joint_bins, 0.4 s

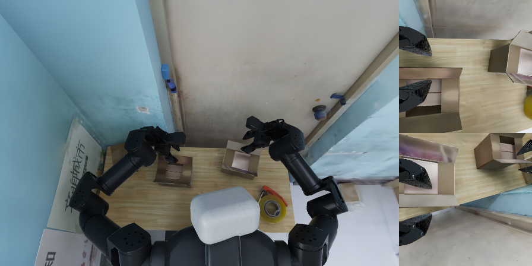R joints -41 -38 36 -103 10 54 78, 506 -155 178, 13 48 -87, 97 -25 1, 49. L joints -49 51 -54 -107 -4 41 -79, 452 168 163, -2 -38 -93, -99 10 -2, 47. Camera 20 49 1310, 43 1 -90, 0 -100 -1

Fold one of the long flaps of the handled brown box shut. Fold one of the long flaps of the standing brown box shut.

138 131 128 138 127 114 116 139 138 131 128 123 129 128 137 132
